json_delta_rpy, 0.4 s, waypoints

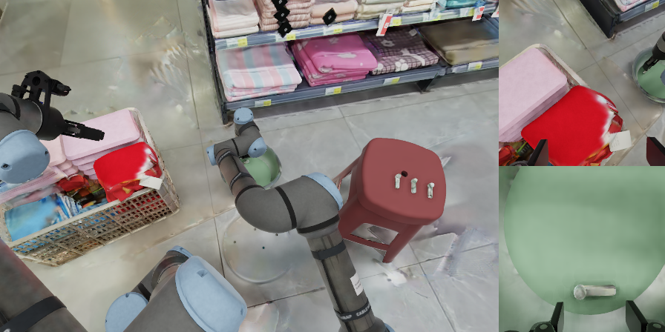R 732 174 59, 1 0 -100, -61 79 0, 59. L 374 486 604, 48 0 -88, 0 -100 0, 87. Camera 87 -38 1171, 47 14 -87, 28 -96 0

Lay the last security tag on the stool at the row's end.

{"right": {"position": {"x": -5.0, "y": 0.3, "z": -40.3}, "rotation": {"roll": 0.0, "pitch": 0.0, "yaw": 0.4}}}
